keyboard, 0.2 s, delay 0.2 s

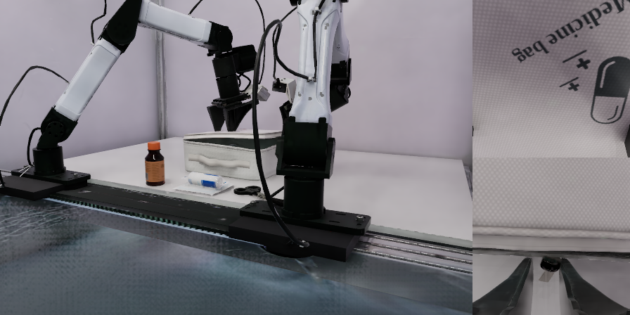R 124 150 979, -71 51 48, 45 -19 87, 11. L -28 130 1068, 21 97 10, 43 0 -90, 85. Camera 237, 0 19 98, 100 0 0

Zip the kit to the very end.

R> d6 w11 x3 L> a1
